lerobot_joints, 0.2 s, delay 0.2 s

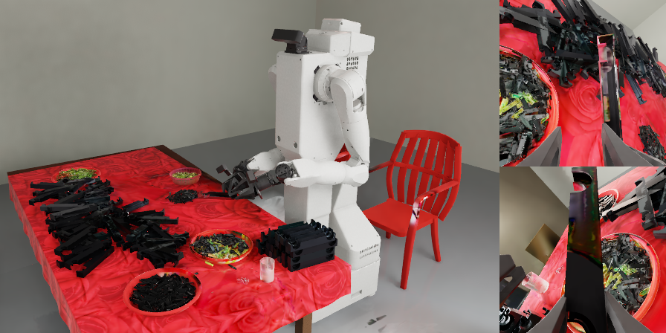R joints 23 0 15 114 -29 -25 10, 463 17 168, 80 57 -21, 34 -71 -62, 29. L joints -21 -4 -1 -124 35 47 1, 476 108 207, 80 -45 -39, -13 -78 62, 32. Camera 1347 1508 926, -52 -78 -34, -83 56 0
{"right_j1.pos": 22.6, "right_j2.pos": 0.5, "right_j3.pos": 14.5, "right_j4.pos": 113.9, "right_j5.pos": -28.7, "right_j6.pos": -24.7, "right_j7.pos": 10.0, "right_grip.pos": 32, "left_j1.pos": -21.3, "left_j2.pos": -3.8, "left_j3.pos": -0.5, "left_j4.pos": -124.3, "left_j5.pos": 34.7, "left_j6.pos": 47.2, "left_j7.pos": 1.4, "left_grip.pos": 36}

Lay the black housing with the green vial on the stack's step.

{"right_j1.pos": 21.8, "right_j2.pos": -1.8, "right_j3.pos": 16.0, "right_j4.pos": 113.9, "right_j5.pos": -31.0, "right_j6.pos": -23.5, "right_j7.pos": 7.6, "right_grip.pos": 0, "left_j1.pos": -19.4, "left_j2.pos": -2.5, "left_j3.pos": -3.4, "left_j4.pos": -122.0, "left_j5.pos": 41.3, "left_j6.pos": 42.4, "left_j7.pos": -3.0, "left_grip.pos": 44}
